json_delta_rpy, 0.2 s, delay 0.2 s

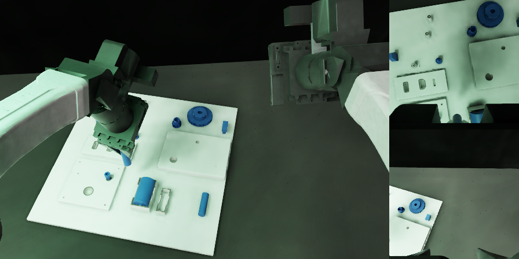R 330 -249 215, 72 1 -69, 0 -100 -2, 70. L 329 74 99, 34 -18 -92, -46 -89 1, 13. Camera -121 -8 717, 62 -8 -78, -13 -99 0

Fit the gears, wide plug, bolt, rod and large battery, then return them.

{"left": {"position": {"x": 7.8, "y": -26.6, "z": -4.2}, "rotation": {"roll": 0.0, "pitch": 0.0, "yaw": -3.2}, "grip": 0.00}}
